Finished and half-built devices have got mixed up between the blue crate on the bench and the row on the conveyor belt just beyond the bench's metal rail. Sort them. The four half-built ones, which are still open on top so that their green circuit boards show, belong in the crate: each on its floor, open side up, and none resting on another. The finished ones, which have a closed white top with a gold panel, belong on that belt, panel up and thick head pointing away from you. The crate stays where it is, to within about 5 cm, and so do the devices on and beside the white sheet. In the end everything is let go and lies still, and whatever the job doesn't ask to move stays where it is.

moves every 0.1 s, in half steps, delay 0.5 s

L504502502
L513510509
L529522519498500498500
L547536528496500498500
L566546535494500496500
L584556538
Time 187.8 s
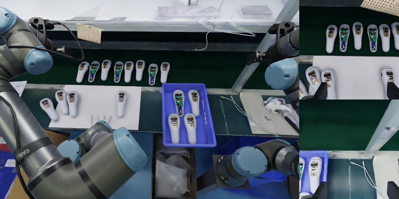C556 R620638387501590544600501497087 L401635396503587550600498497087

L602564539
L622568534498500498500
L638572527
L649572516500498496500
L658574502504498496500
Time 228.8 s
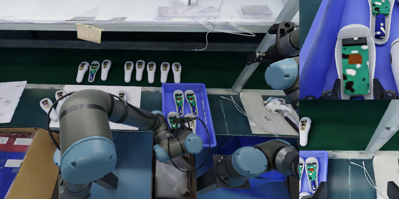C556 R620638387501590544600501497087 L536732350492581559599500513051

L496492500500500500507
L500462500
L500436500
L528416499500506500500
L554416499500510500500
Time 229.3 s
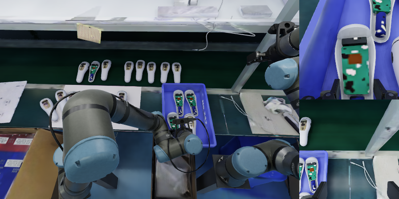C556 R620638387501590544600501497087 L536733350492581559599500513062

L548444500498508500500
L520476499
hold
hold
hold
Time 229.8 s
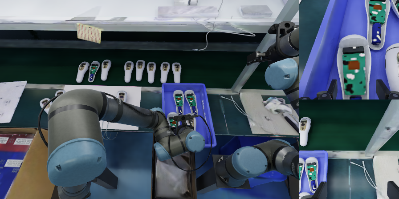C556 R620638387501590544600501497087 L540720350494580559599501510061

L534500500500506498500
L596506497498516498500
L624510496498522500500
L582510496498514502500
L524506499
hold
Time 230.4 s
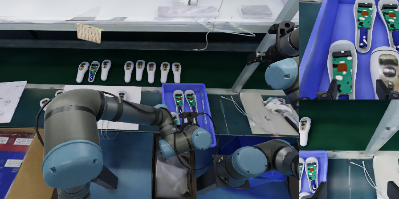C556 R620638387501590544600501497087 L543717350495581558600500509061

hold
hold
L500512500500502500511
L500522500500502500511
L498532500500500500511
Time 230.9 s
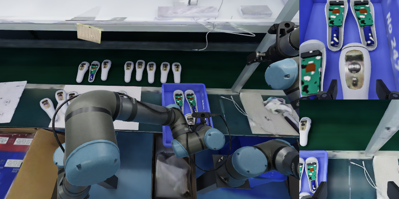C556 R620638387501590544600501497087 L559718349500581558600500499061

L498532500
L498532500
L498532500
L498532500
L498532500
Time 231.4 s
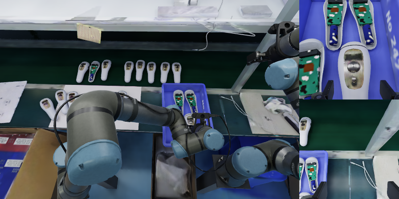C556 R620638387501590544600501497087 L559721349501581558600500499072

L498532500
L498532500
L498528500
L498524500
L496516500
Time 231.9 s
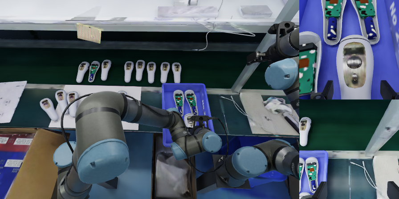C556 R620638387501590544600501497087 L559728349500582558600500499072

L496512500
L498504500500502500460
L498502500500502500460
L498496498500500500460
L498490498500500500460
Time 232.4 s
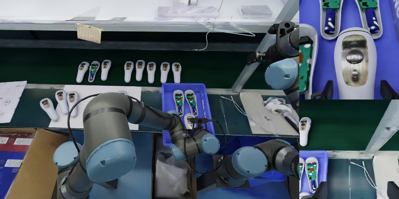C556 R620638387501590544600501497087 L559733349500582558600500499072

L498462500500500500460
L502436500500500500460
L491406511
L481394519
L458394540
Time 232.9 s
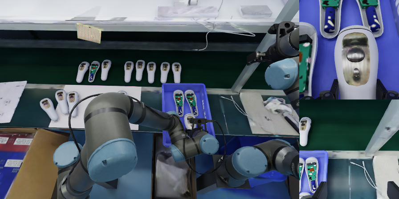C556 R620638387501590544600501497087 L559734349500582558600500499055

L443408551
L429418564500502500490
L429420566
L425424568
L425428568
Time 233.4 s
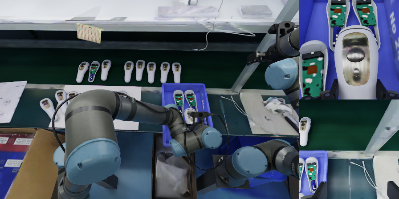C556 R620638387501590544600501497087 L556715352500582558600500499055

L423430568
L423430568
L450454543
L479478519
hold
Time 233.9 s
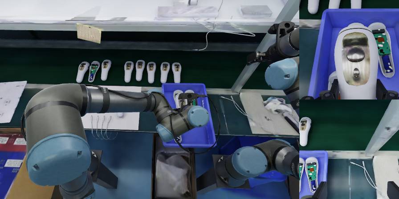C556 R620638387501590544600501497087 L540698367500582558600501498055

hold
hold
L497504510
L486514539498500500490
L466530582494500500490
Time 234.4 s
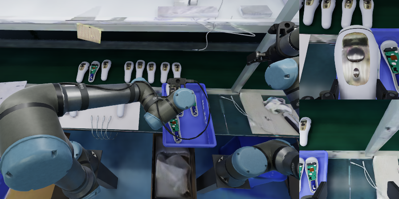C556 R620638387501590544600501497087 L530689376500582558600500498055

L442546625490500501490
L416558659490500501490
L389566682492500500490
L360568695494500498490
L334568697
L308564690498502496490
L291562673502502498490
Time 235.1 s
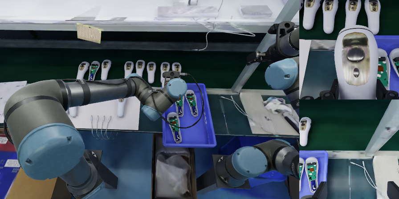C556 R620638387501590544600501497087 L521696395501584554600500498055

L280554652504504498490
L284546623508504500490
L295536597508504502490
L323530569508502504490
L362522545506502504490
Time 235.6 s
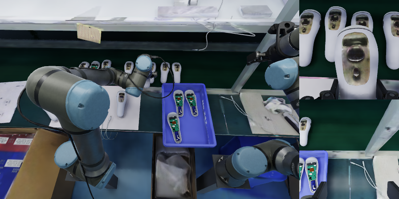C556 R620638387501590544600501497087 L484710438503586552600498498055

L415514524
L462506508
L492502500
hold
hold
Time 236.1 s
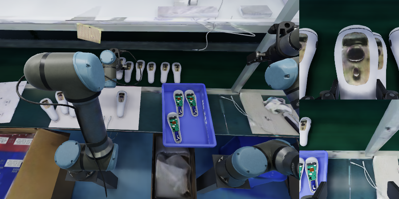C556 R620638387501590544600501497087 L441718460503582556600500495055

hold
L500510504
L500518508502498500490
L501526512
L501526512
L501526512
L503526512
